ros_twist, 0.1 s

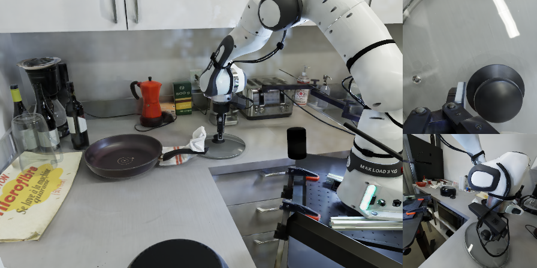R 508 -383 60, -2 2 -100, -17 99 2, 75. Camera 225 808 631, 27 -87 -42, -95 -30 0

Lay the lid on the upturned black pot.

twist: {linear: {x: 0.000, y: 0.000, z: 0.000}, angular: {x: 0.00, y: 0.00, z: 0.00}}
gripper: {position: 0.075}
